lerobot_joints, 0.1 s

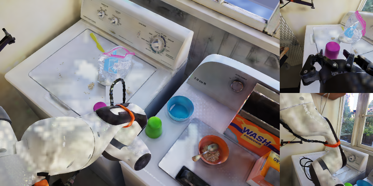R joints -54 23 44 -140 64 123 26, 446 137 64, 6 90 -43, 100 -4 5, 88. Camera 293 -334 934, 33 43 -84, 80 -60 0
{"j1.pos": -53.6, "j2.pos": 22.6, "j3.pos": 43.9, "j4.pos": -140.1, "j5.pos": 63.7, "j6.pos": 123.2, "j7.pos": 25.8, "grip.pos": 99}

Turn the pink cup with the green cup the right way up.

{"j1.pos": -52.4, "j2.pos": 25.3, "j3.pos": 44.1, "j4.pos": -139.7, "j5.pos": 64.4, "j6.pos": 125.2, "j7.pos": 23.6, "grip.pos": 100}
